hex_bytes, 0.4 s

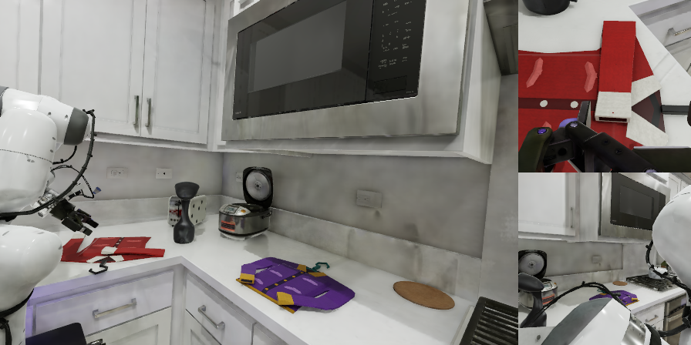R -653 321 1014, 75 60 30, 34 5 -94, 87. Camera 440, 0 4 100, 100 -7 0

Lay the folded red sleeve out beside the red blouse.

7A17A283D89984372E000
